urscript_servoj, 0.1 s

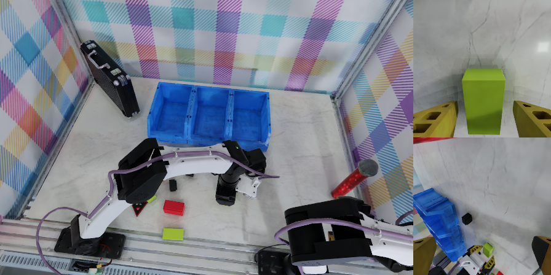R joints -86 67 42 -81 -43 -7, 121 -403 129, 65 26 -71, -74 2 -67, 93. L joints -63 133 108 -64 -1 31, 208 -96 25, 1 0 -100, -100 8 -1, 54. Camera -128 -44 833, 57 4 -82, 10 -99 2
servoj([-1.4957, 1.1658, 0.7287, -1.4216, -0.7431, -0.1261]) # right
rq_move(2) # right
servoj([-1.0936, 2.3270, 1.8835, -1.1124, -0.0111, 0.5498]) # left
rq_move(108) # left

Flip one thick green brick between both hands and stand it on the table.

rq_move(1) # right
servoj([-1.0932, 2.3303, 1.8773, -1.0999, -0.0102, 0.5500]) # left
rq_move(107) # left
